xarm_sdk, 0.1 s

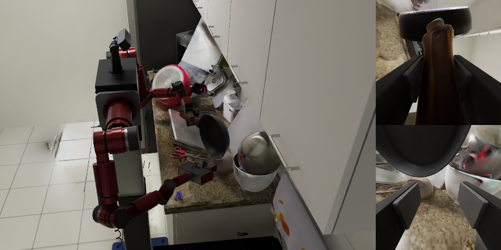R 404 -260 309, 78 59 -21, 63 -76 17, 50. L 361 41 387, 3 -100 6, -8 6 99, 33. Camera 109 -1553 1459, 12 82 -56, 99 -14 0
right.set_servo_cartesian([404.4, -259.9, 309.2, 140.3, -74.2, 78.1])
right.set_gripper_position(545)
left.set_servo_cartesian([361.0, 41.4, 387.1, 86.4, -4.5, 2.0])
left.set_gripper_position(359)

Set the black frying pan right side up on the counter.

right.set_servo_cartesian([407.7, -264.6, 317.5, 134.5, -74.1, 84.7])
left.set_servo_cartesian([361.2, 41.3, 387.1, 86.4, -4.5, 2.1])
left.set_gripper_position(0)
